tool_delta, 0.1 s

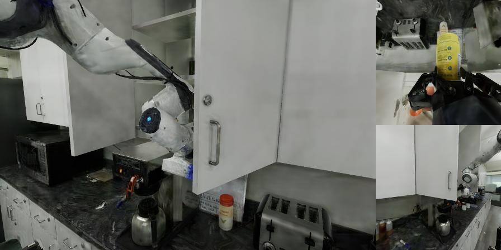R 74 236 711, 51 53 68, -80 0 60, 70. Camera 688, 0 14 99, 100 -1 0

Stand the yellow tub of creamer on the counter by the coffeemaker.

R532492529499496500460
